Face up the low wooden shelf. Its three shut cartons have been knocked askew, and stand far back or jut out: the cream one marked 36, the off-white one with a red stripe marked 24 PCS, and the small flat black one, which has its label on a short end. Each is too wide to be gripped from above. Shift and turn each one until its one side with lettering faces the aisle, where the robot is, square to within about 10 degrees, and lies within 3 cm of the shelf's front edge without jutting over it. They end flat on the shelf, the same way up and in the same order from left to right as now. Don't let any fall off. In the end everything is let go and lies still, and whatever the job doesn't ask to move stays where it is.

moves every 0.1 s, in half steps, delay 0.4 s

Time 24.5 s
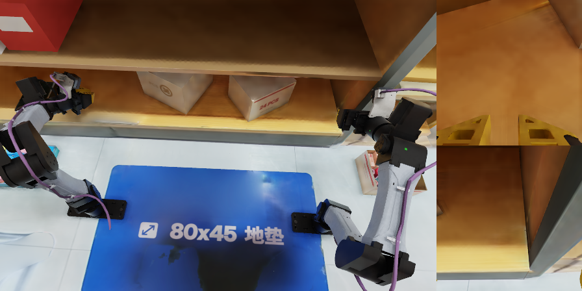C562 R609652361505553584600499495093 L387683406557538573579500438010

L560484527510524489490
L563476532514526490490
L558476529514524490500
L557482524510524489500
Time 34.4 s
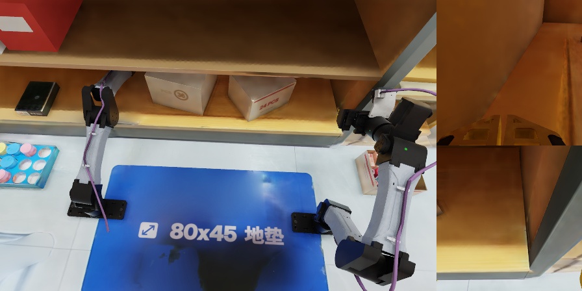C562 R609652361505553584600499495093 L461683463596508527527500404000

L490456431508504496500
L492454425508506496500
L491454423508508494500
L491454421508508494500
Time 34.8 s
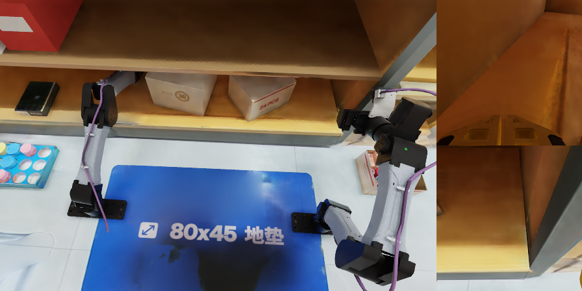C562 R609652361505553584600499495093 L462691458594511531532495405000

L492452419508508494500
L490452418508510494500
L491452416508510494500
L491452416510510495500
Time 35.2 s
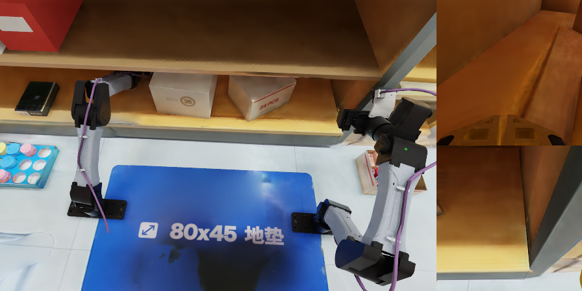C562 R609652361505553584600499495093 L460691449594512532533494406000

L491452416510510495500
L491452421510512495500
L493452428510512495500
L494452432512512496500
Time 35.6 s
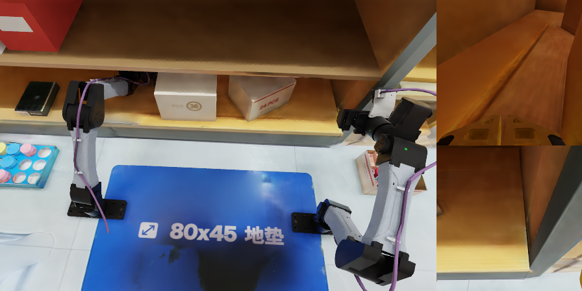C562 R609652361505553584600499495093 L458690439594512533534493406000

L496452444512512496500
L499452455512512496500
L491450489512512496500
L482448515512512496500
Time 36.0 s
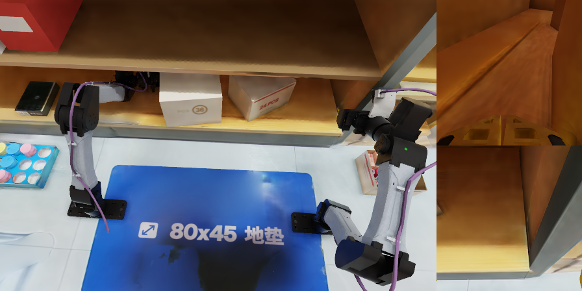C562 R609652361505553584600499495093 L456690433594512533534493406000

L464446507512510496500
L448462491510506495500
L432496470501500498500
L431498455
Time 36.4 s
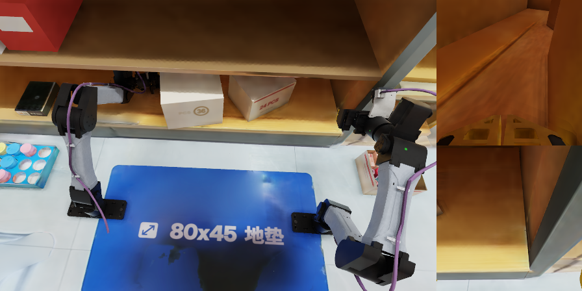C562 R609652361505553584600499495093 L457688432594511532533494406000

L436474442509498499500
L440448435518496498500
L445446420518492498500
L450448411520490498500
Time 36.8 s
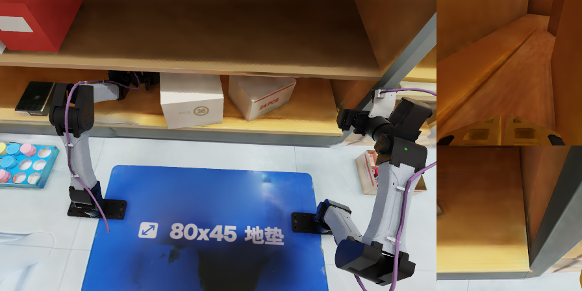C562 R609652361505553584600499495093 L449690432594512533534490406000

L465450431520494498500
L472450433520490498500
L476454428520484498500
L476464424515482499500
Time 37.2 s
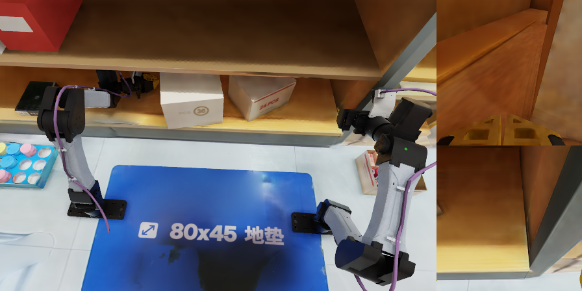C562 R609652361505553584600499495093 L442689422592512536538489408000

L480458423517480500500
L486456423519478500500
L490464420517478500500
L497464416515478499500
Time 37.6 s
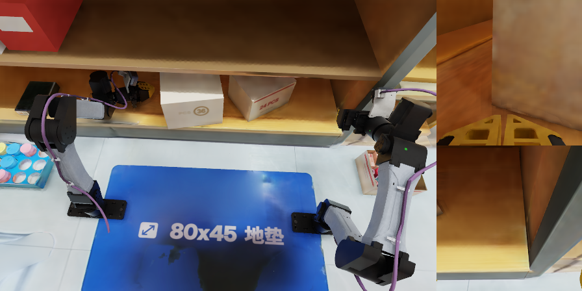C562 R609652361505553584600499495093 L439688409590512542543491410000

L504466417515478499500
L504470417513478498500
L504470417515476499500
L503474418513474498500
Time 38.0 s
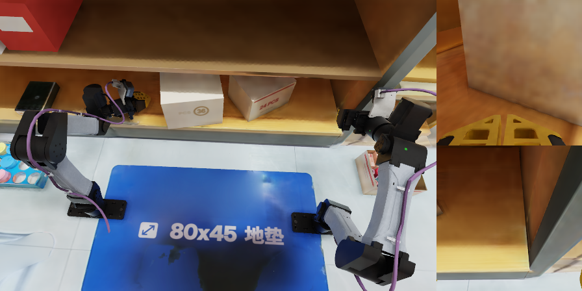C562 R609652361505553584600499495093 L439686396585513551552493415000

L501480424511474498500
L503488425507470498500
L505498425503468499500
L502506439499470497500
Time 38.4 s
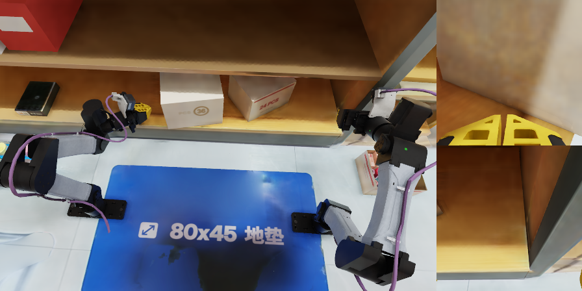C562 R609652361505553584600499495093 L442684384582512556557496418000

L501510454498466499500
L507518462496462501500
L523518464496462501500
L526512473498458499500
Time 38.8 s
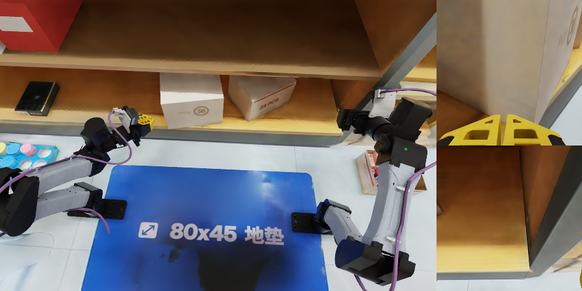C562 R609652361505553584600499495093 L448680369577508563563500422000

L530508498501452498500
L538494513505448493500
L533466526509452486500
L540438531515456476500
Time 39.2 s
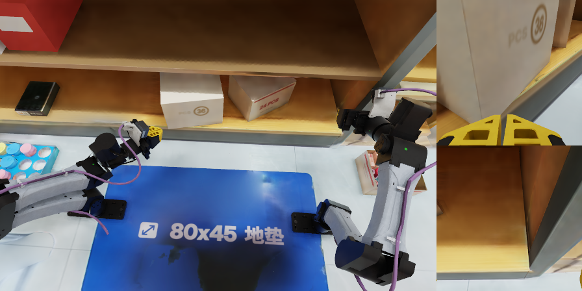C562 R609652361505553584600499495093 L458684359572513568568501427000

L546424533515458469500
L553438529512464472500
L557450526510466476500
L557454526510466478500
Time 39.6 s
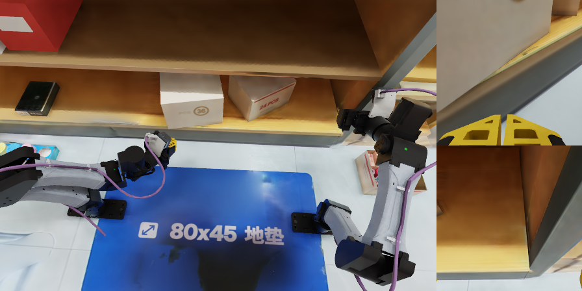C562 R609652361505553584600499495093 L466690359560520577578507437000

L557458524507468479500
L551462524507470481500
L541466523504474482500
L533474522503476486500
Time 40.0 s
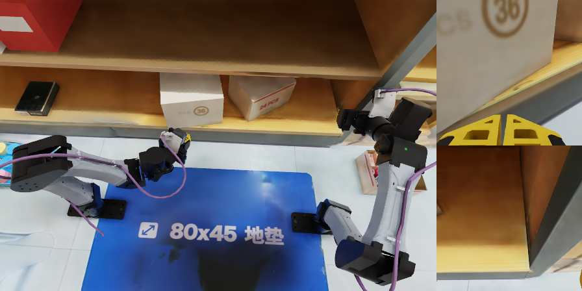C562 R609652361505553584600499495093 L480687362550515585586507449000

L524480517502482488500
L518488515503484492500
L513494511501486496500
L511494510501488496500
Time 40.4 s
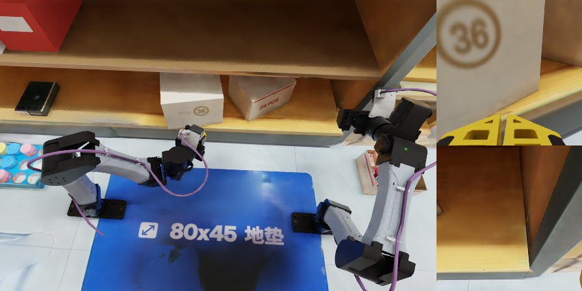C562 R609652361505553584600499495093 L490684365541510591591504458000

L508492507501490496500
L506492506499492496500
L506494506499492497500
L508494507499492497500
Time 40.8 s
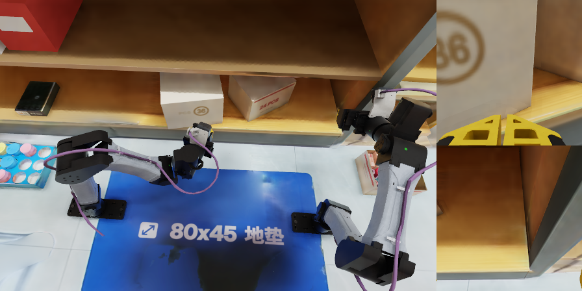C562 R609652361505553584600499495093 L495684367536509593593503464000

L504496506501494498500
hold
L493500502
L493496502
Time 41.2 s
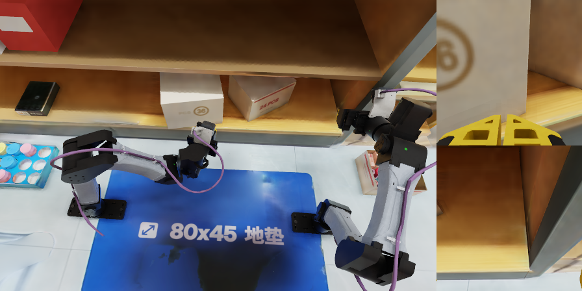C562 R609652361505553584600499495093 L498683368534509594594502466000

L493494502
L493496502
L496496501
L497496501
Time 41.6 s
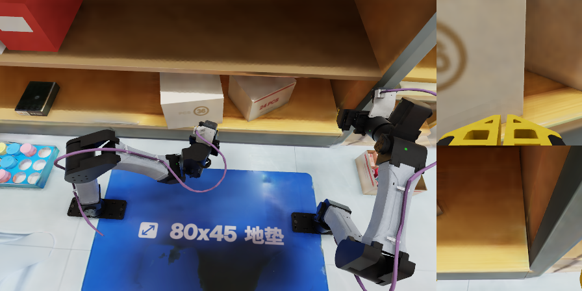C562 R609652361505553584600499495093 L498683368533509594594502467000

L498496499
L498496499
L498496499
hold
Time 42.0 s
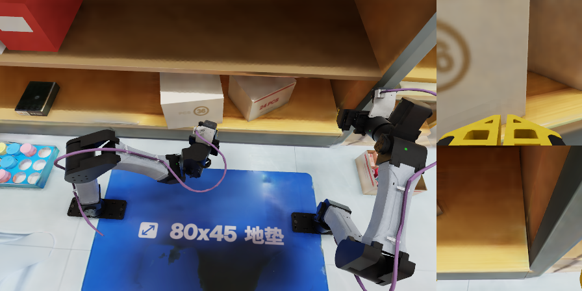C562 R609652361505553584600499495093 L498683368532509594595502468000

hold
hold
hold
hold
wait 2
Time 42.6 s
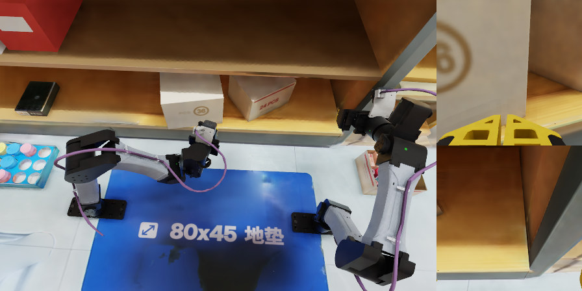C562 R609652361505553584600499495093 L498683368532508594595501468000

L521500507500492500500
L541500516500484500500
L569500526498476499500
L582510531496472505500
L555518523497478509500
L543524530495476513500
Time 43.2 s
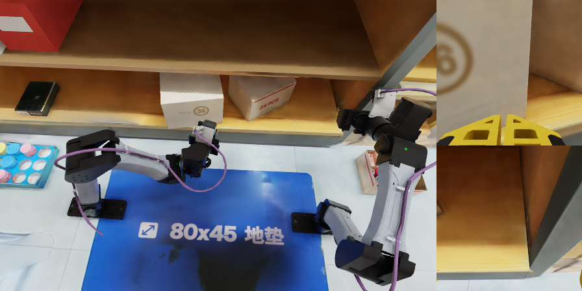C562 R609652361505553584600499495093 L499681369529507595596500471000

L539526541495474513500
L541522559496474511500
L528526571496476511500
L505530578497478514500
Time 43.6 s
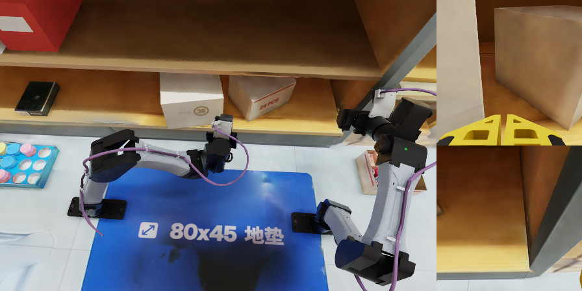C562 R609652361505553584600499495093 L511680373519506598598497481000

L495528583497478514500
L478530575497484514500
L469530565495492513500
L462528537495498513500
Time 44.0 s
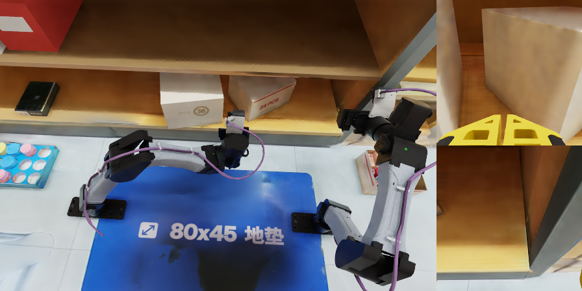C562 R609652361505553584600499495093 L518680380509506599599496491000

L459528513496504511500
L458512492497512508500
L450482485500516500500
L450468485503518499500
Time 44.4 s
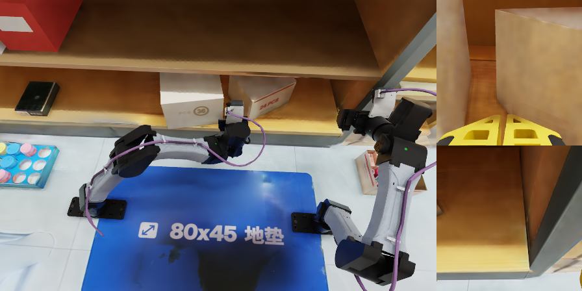C562 R609652361505553584600499495093 L514684389503508600600499497000

L454464486503518497500
L463466491503518497500
L466468495503516497500
L476470502503510497500
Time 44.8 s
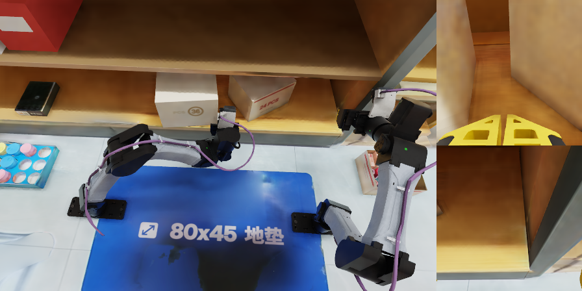C562 R609652361505553584600499495093 L508688386510510599599502490000

L484472509503506499500
L515470505
L538466500
L535468478498498499514
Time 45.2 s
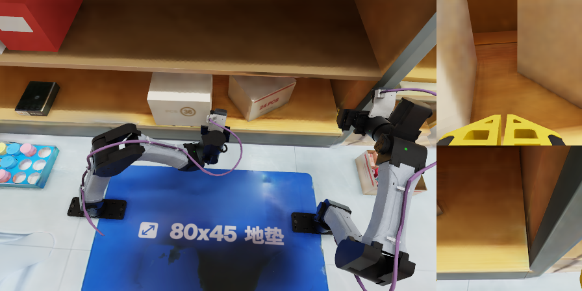C562 R609652361505553584600499495093 L503687382520509598598501480000

L523482457492494504505
L503510431485490512512
L487512421482488511508
L468494434481484506525
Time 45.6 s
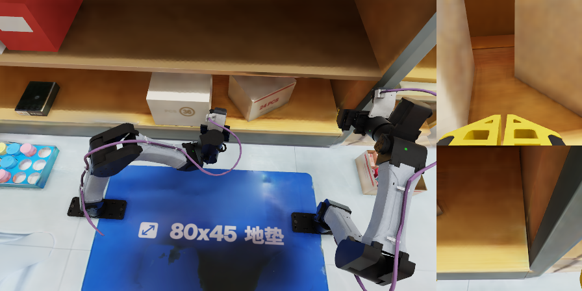C562 R609652361505553584600499495093 L506682383520507598598498480003

L451478447480482502517
L438470472481482500529
L432474489483484500520
L435484499486486504510
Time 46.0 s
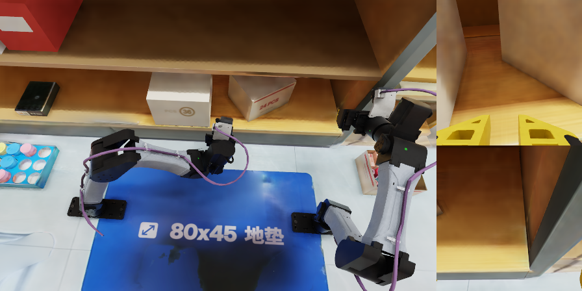C562 R609652361505553584600499495093 L508687370518516597598503481023

L451488502490490505500
L456490506492492506519
L459490507492494504519
L461486508492494504510
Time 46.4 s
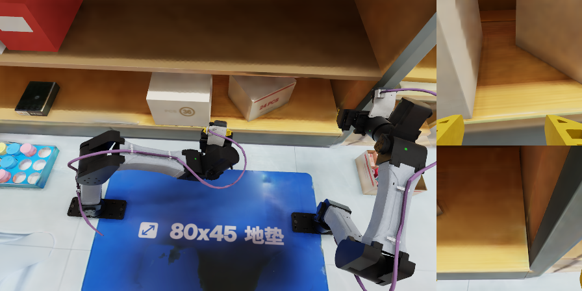C562 R609652361505553584600499495093 L500685365512525596599500487051

L461488508490496503500
L463494510490496505500
L461498514490496505500
L461498514492496506500
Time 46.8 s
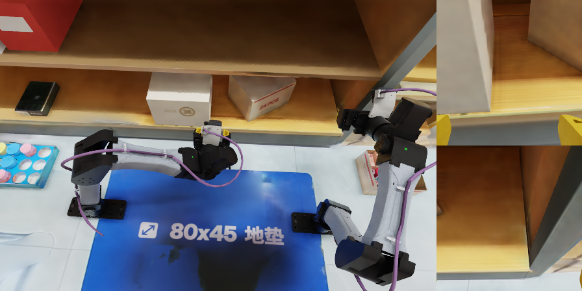C562 R609652361505553584600499495093 L497684365510527596599500489070

L466498512492498506500
L473496510494498506500
L478494507494498504500
L480496508496498505500
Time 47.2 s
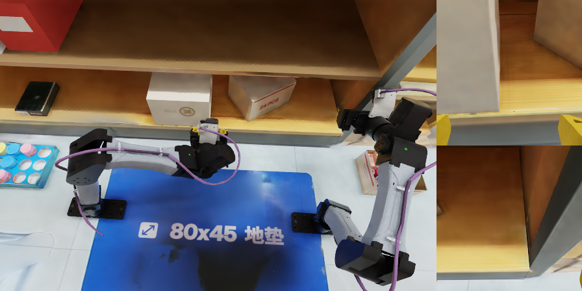C562 R609652361505553584600499495093 L495684365509530595600499490070

L480494508496498505500
L480494510496498505500
L482494509
L488496504
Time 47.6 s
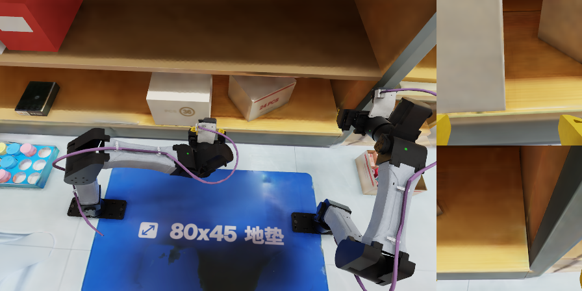C562 R609652361505553584600499495093 L494684365509531595600500490070

L494502500
L498504499
hold
hold
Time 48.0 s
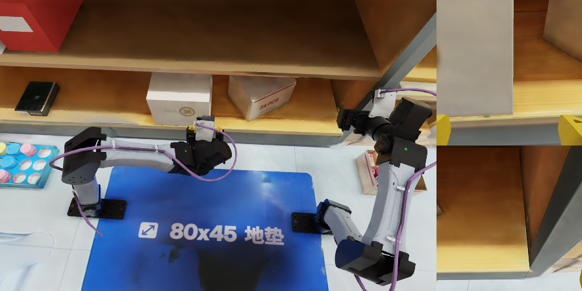C562 R609652361505553584600499495093 L492683367508532594600501491070

hold
hold
R500500500499502502500 L480500504496498499505
R500500500501502504500 L459502509492498499505
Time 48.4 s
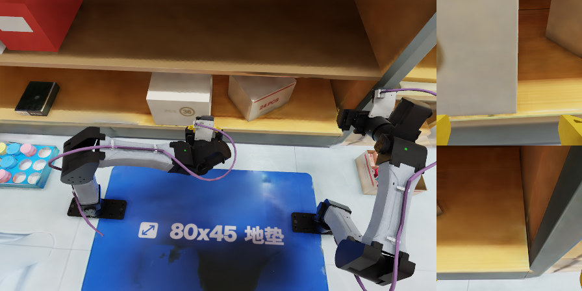C562 R609652361505553584600499495093 L492683366508533594600502491070

L436500514487496500513
L425496516484496499511
L425498516481496500514
L426504517480498502508
L435510516482498502500
L442512514484500503500
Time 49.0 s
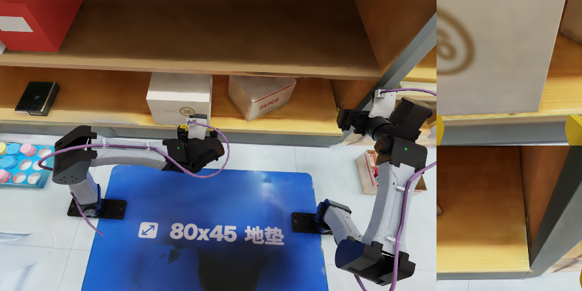C562 R609652361505553584600499494093 L483683369506537593600501493084

L468512525488502504500
L491508537492504504500
L507506541496504505500
L517504538499506502500
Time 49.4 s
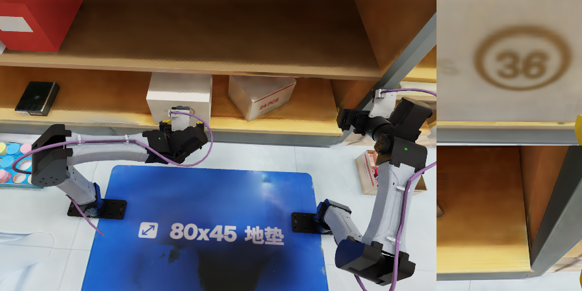C562 R609652361505553584600500494093 L470683372503545589600500497092

L520500528
L519498526
L518498521
L519498519
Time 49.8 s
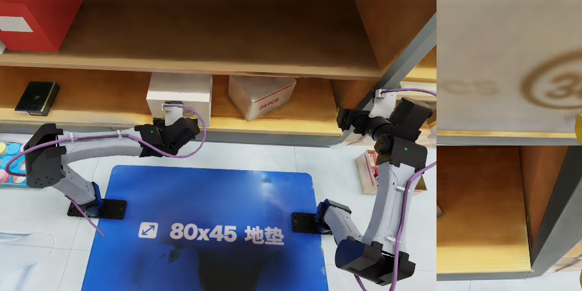C562 R609652361505553584600500494093 L467684376503549587600502496092

L519498517
L518498515
L515498512
L512494508
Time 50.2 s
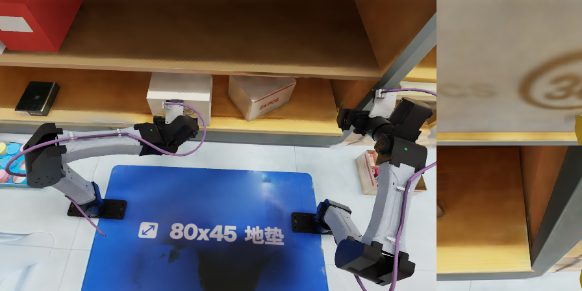C562 R609652361505553584600501494093 L467684377503549587600502495092

L507488486
L504484465
L478476461501496498500
L449470459501490498500
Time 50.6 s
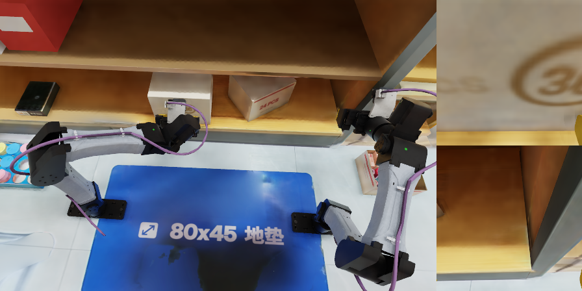C562 R609652361505553585600501494093 L469685379503549587600502495092

R482514502503502499500 L416462462499486502500
R463530502504504499500 L394456463499482502500
R466528501504506499500 L406474467500484506500
R470522519514506496482 L398490471496482511500
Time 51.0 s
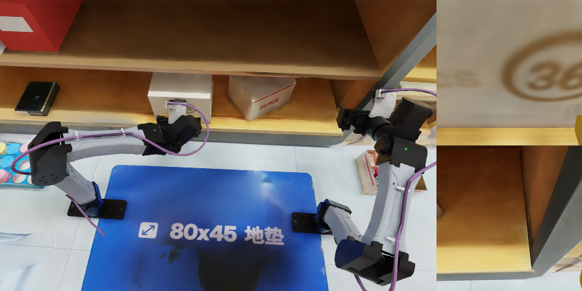C562 R609652361505553585600501494093 L469684377504549587600500496092

R481518542525508494482 L390498477495480515500
R487518542523508493490 L397500479495482515500
R486512552529504495481 L396490477496482511500
R490498566535504495481 L396490477496482511500
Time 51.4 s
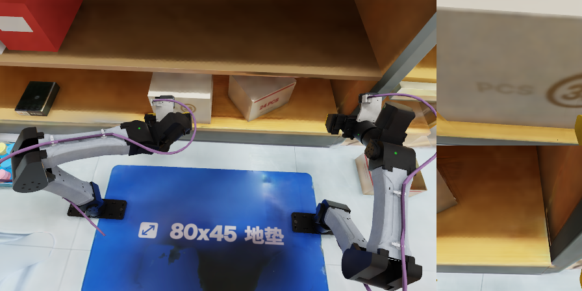C562 R601658361500554584600503498085 L461675374502547588600495501092

R488500566535502495490 L400496476495482513500
R483504573535498495482 L396494477495480513500
R483504579537498496483 L391492477495480513500
R485498569535498497491 L400496476495482513500
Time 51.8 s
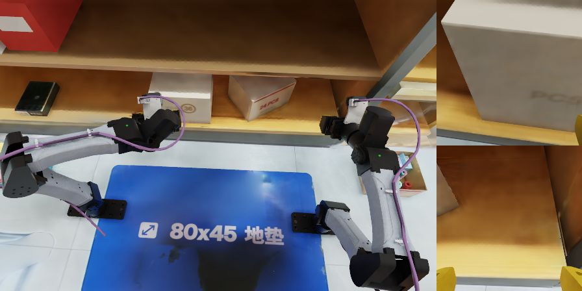C562 R597667368499547588600502500057 L448672374494548587599495510092

R481492572534496499483 L396492477495482513500
R479484578536494500483 L394492476495482513500
R479476567534496499491 L407498476493484514500
R475484565532494500485 L403496475493484514500
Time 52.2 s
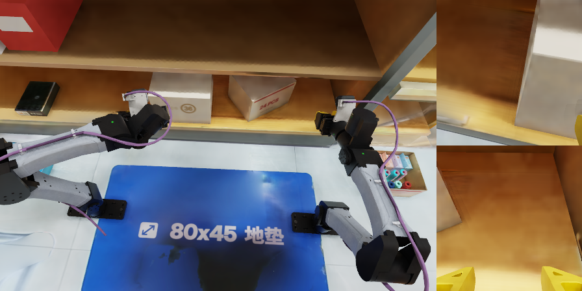C562 R594674377495541591600502504040 L439669375487549586598495517092

R473480567532492500485 L400496476491484514500
R473484567529492502492 L398494477491482514500
R471486560525490500492 L397490475492484512500
R469476553527490501493 L401490474490486511500
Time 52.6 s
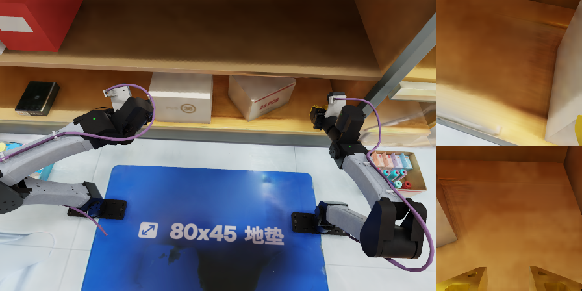C562 R592677389493531595600501507012 L426664375479548585596494527092

R469470553527490501500 L399488473488486511500
R474464540525492502500 L407488474486488510500
R479456529521494501500 L424490474487492508500
R483446519521496501500 L439490475488496504500
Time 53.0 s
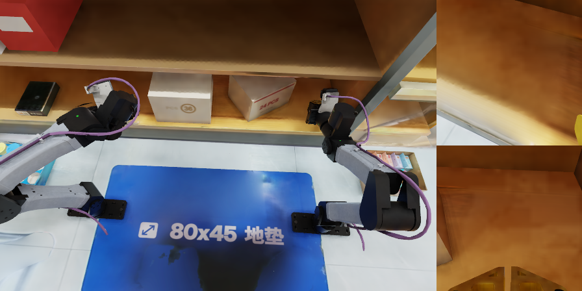C562 R590682396490527596600501510000 L413661376469547582592495538092

R484452516516496501500 L453494475490500505500
R485460514515496501500 L462496474490500503500
R485464512513496500500 L471496475490502503500
R488470511510498501500 L476496477493502502500
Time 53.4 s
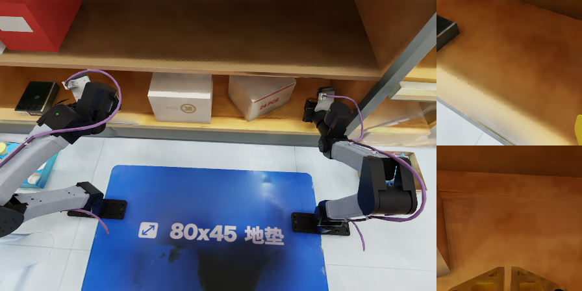C562 R589682399488523597599501512000 L400658376459548578588497548092

R494482506506498500500 L479498476493502502500
R497496503 L481498476494502500500
L481496476
R500506500 L481496476494502498500
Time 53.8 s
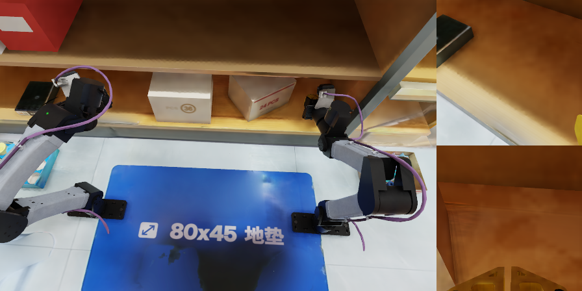C562 R587678401487518597599500513000 L394656376456549575586499550092

L487496476
L493498478
L497502478
L500502477
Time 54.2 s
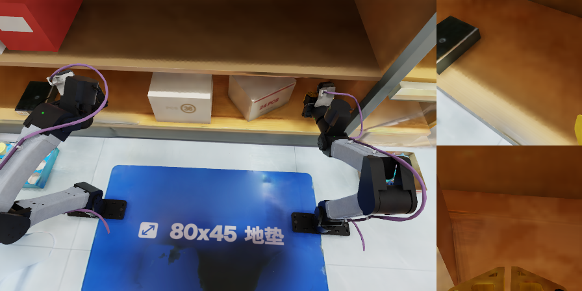C562 R587677401486517598599500514000 L391656376455550574585500552092

L500502477
L500502477
L499502478
L501506485
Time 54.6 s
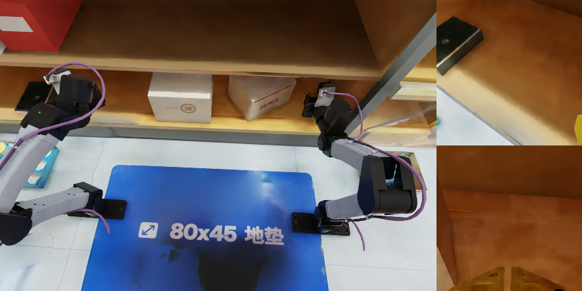C562 R587677401486517598599500514000 L390655376455550574586501552092

L500510494
L503508499
L502506501
L502504501
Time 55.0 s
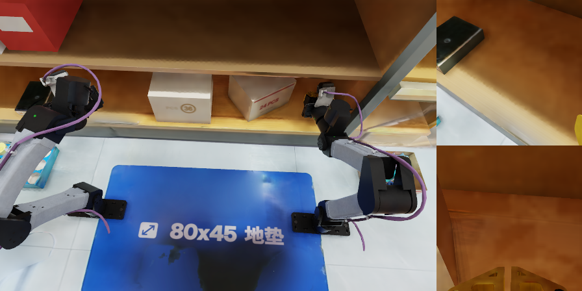C562 R587677401486517598599500514000 L389655373456551574586500551092

hold
hold
hold
hold
